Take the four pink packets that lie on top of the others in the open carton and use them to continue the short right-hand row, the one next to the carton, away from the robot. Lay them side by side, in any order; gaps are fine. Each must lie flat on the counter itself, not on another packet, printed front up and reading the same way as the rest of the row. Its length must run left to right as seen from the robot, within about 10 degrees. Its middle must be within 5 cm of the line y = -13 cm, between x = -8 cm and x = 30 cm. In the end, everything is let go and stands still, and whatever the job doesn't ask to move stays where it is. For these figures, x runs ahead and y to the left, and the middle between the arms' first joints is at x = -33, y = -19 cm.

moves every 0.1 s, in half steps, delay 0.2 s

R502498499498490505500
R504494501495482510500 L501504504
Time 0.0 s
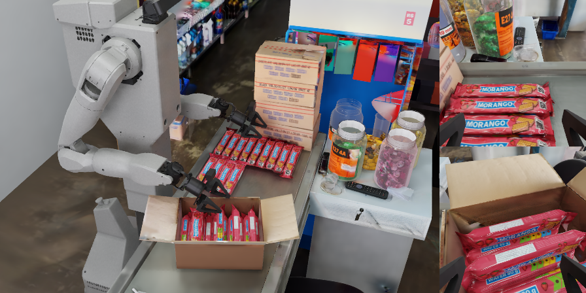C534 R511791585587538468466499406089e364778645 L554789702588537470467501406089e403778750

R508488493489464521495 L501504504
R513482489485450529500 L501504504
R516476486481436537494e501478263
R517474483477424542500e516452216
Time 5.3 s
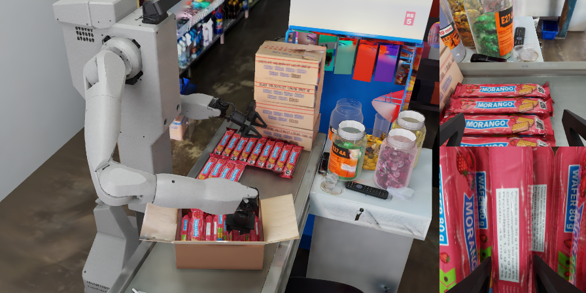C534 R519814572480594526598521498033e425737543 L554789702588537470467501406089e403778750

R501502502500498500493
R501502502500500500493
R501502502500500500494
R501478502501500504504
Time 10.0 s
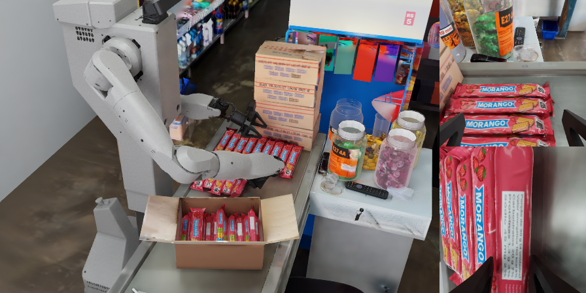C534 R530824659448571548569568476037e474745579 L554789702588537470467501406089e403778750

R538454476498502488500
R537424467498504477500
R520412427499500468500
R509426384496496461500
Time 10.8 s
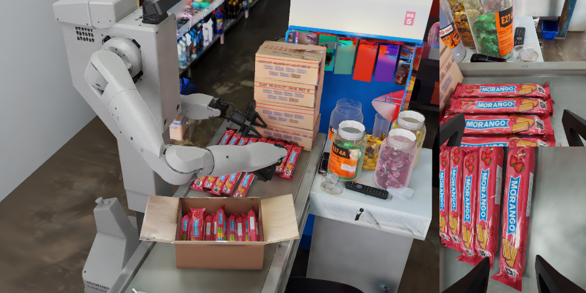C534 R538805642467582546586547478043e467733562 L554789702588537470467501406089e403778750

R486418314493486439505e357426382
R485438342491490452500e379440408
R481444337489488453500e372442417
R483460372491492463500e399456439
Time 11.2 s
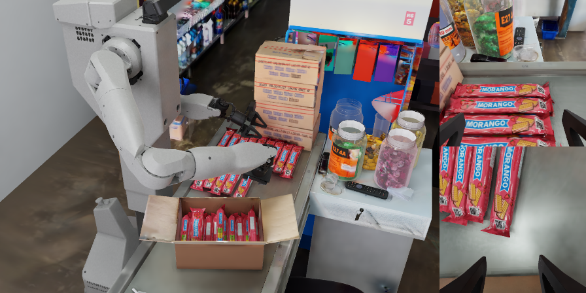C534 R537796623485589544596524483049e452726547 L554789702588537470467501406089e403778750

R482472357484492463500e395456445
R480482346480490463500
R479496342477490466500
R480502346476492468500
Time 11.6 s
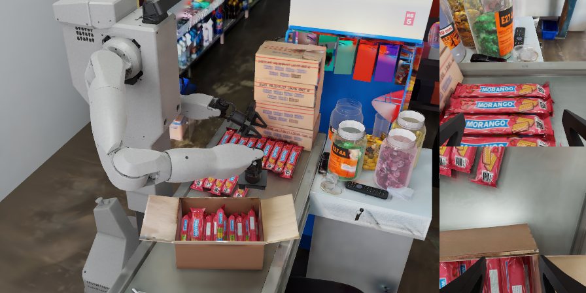C534 R535789596508593535599495491049e433717535 L554789702588537470467501406089e403778750

R482530387482496479496
R486556426484498486500
R490566474492500495493
R489560500e497530510
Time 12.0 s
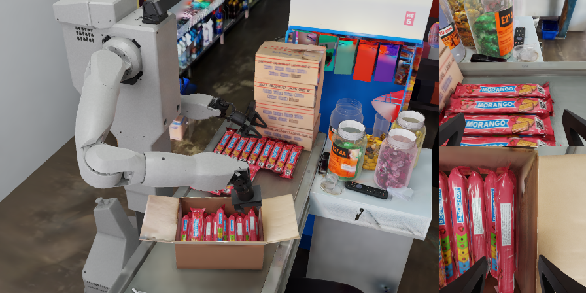C534 R533792571525594522597475498046e420713531 L554789702588537470467501406089e403778750

R497532503e501524508
R499516503
R497506497
R501502496
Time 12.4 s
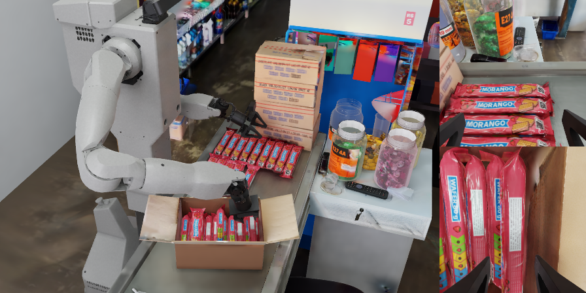C534 R531799573524595522597476498042e419716532 L554789702588537470467501406089e403778750

R500502494
R501502496
hold
hold
hold
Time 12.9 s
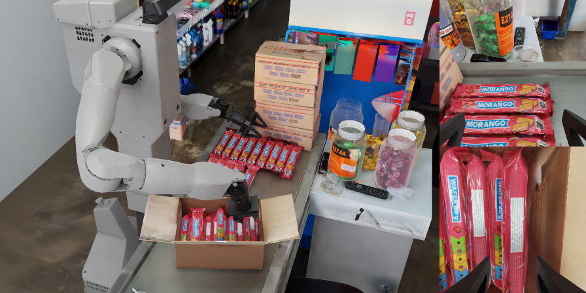C534 R531800572524595522597476498042e419716532 L554789702588537470467501406089e403778750

R508518497498500501500
R514534497496502501500
R515542499
R510544509
R505542507
R503538503
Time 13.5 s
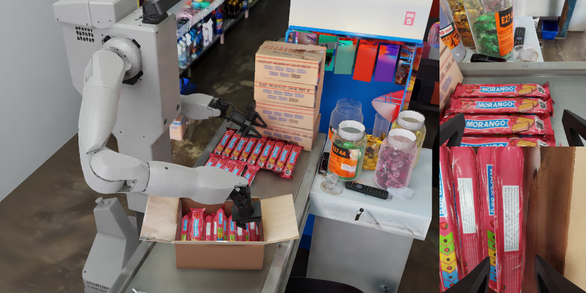C534 R534805570524595519597476497042e421718533 L554789702588537470467501406089e403778750

R503534501
R499532503
R498526505502498499494
R498518505502498499494
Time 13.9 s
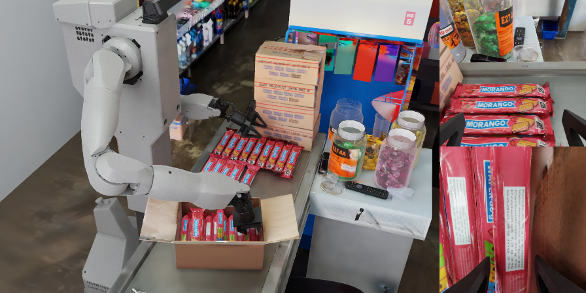C534 R535812570524595519597476497042e423721534 L554789702588537470467501406089e403778750

R499510503500500500476
R499504503500500500479
R498504505501500502489
R498504505501500502493
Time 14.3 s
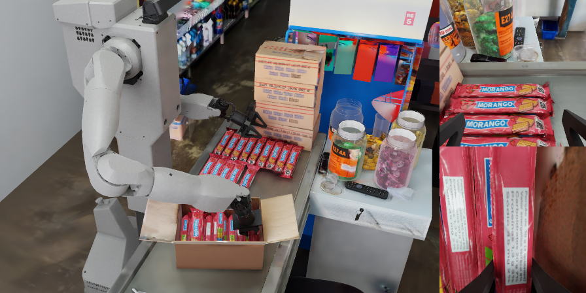C534 R535814570525595520597475498022e424722535 L554789702588537470467501406089e403778750

R498504505501500502493
R498504505500500500493
R495478504
R491454503
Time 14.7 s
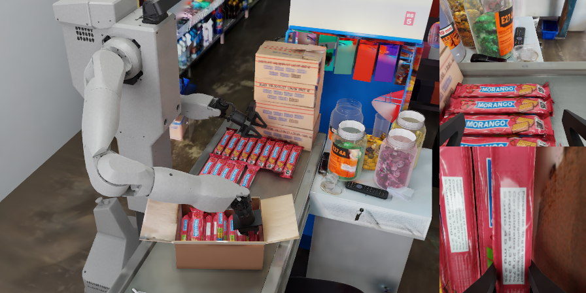C534 R535814570525595520597475498022e424722535 L554789702588537470467501406089e403778750

R487408500503500501504
R490370491
R496350484502502495490e456454478
R495350487502500495504e457460482
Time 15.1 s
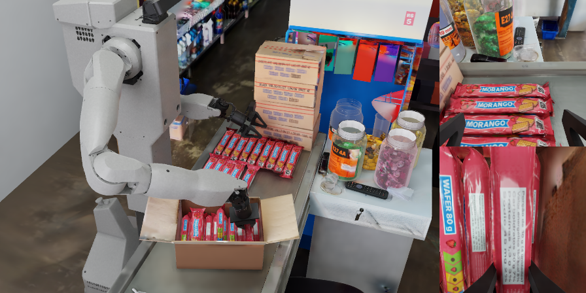C534 R531806573521595522598479499022e421719533 L554789702588537470467501406089e403778750

R489398517504504505500
R484440544506506517500
R505466585507508525500
R517478577506504517500
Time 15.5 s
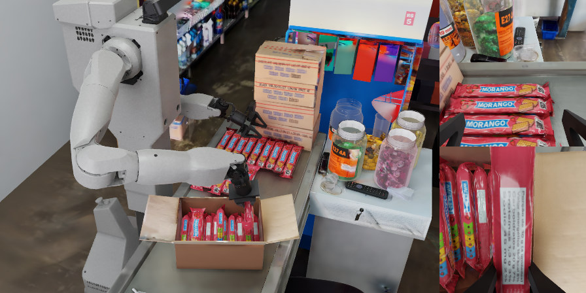C534 R530781572520595523598480495022e417712530 L554789702588537470467501406089e403778750

R528486590508506516500
R514494561505506515500
R516496573506508521500
R516492562504508518500
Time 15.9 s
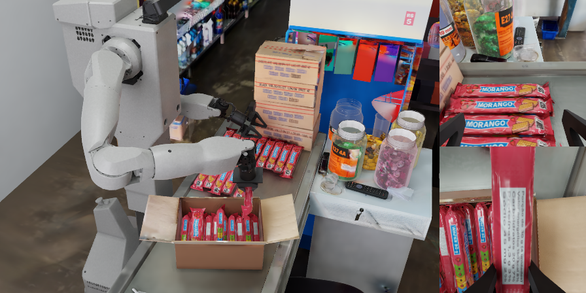C534 R531778588507596526599495490022e428715533 L554789702588537470467501406089e403778750

R525490597507510525500e582532538
R525490627511514536500e605536554
R528494654514518544500e627534569
R532506671513516548500e636530582
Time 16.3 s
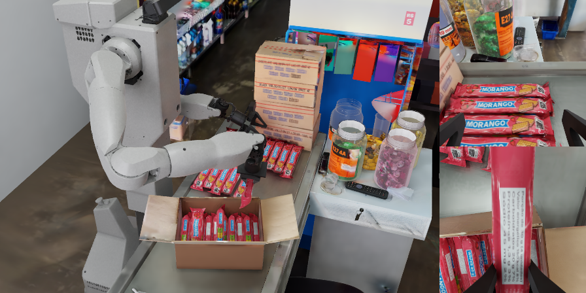C534 R533778601493595529598512483021e440719538 L554789702588537470467501406089e403778750

R532514676514516550500e640526594
R535544672512514551500e637530608
R535572668510512552500e634536624
R533604660508508550500e628544636
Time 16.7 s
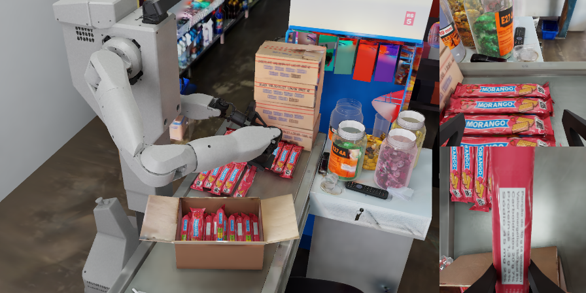C534 R537780624473589537590537476021e458724549 L554789702588537470467501406089e403778750

R533628654505506549500e624548653
R528648635505502543500e608554657
R525662616503502537500e592560660
R517646587501500527500e569554637
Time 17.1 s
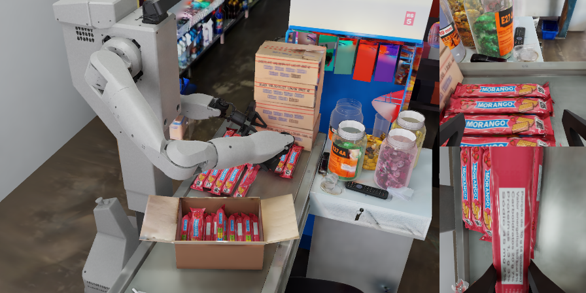C534 R541795644455579542577558474021e474730567 L554789702588537470467501406089e403778750

R509626565501498519500e548546610
R503582544500498511500e529530575
R503532525e513514536
R504494511
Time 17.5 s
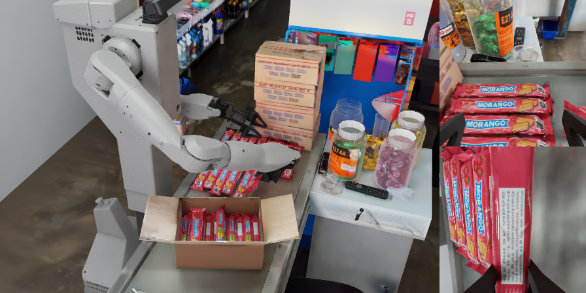C534 R543818654446574540570566474021e483736581 L554789702588537470467501406089e403778750

R511486496
R508490493
R504494494
R503494497
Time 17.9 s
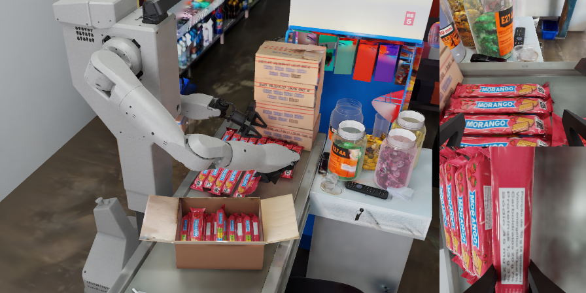C534 R542817656445573541570567475021e484738586 L554789702588537470467501406089e403778750

R504496499
R502496499
hold
hold
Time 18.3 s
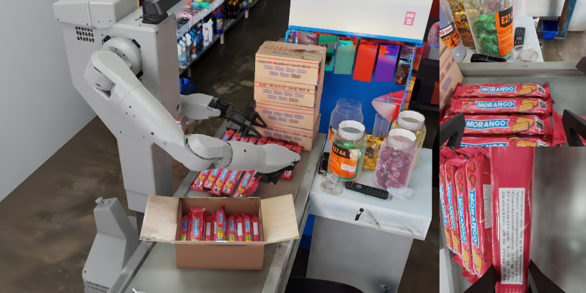C534 R543817656445573541570567475021e484738585 L554789702588537470467501406089e403778750

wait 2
R499512498
R498526494501502502500
R496534495
R493538498
R494528506
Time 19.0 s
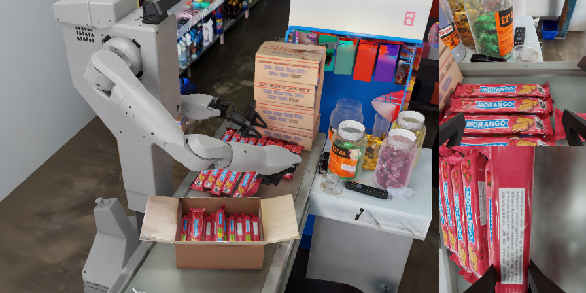C534 R544819653446573542570567474021e484738585 L554789702588537470467501406089e403778750

R497518510
R500510506501498497514
R504506505499498498512
R512506498500500500515
